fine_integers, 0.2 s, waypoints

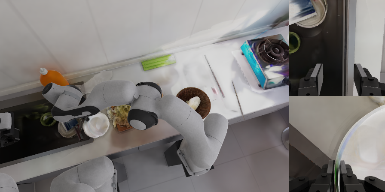R 344 293 268, -29 -26 -92, -64 -66 38, 6. L 270 560 520, 0 0 -100, -100 0 0, 36. Camera -44 32 1372, 36 -11 -93, -28 -96 0
34431,29289,26757,25685,-10531,-2413,551,27012,55983,52019,-22205,22223,90,3617

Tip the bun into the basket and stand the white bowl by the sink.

34735,29292,25173,25631,-10590,-2185,0,26930,55986,52058,-22201,22268,3,3636
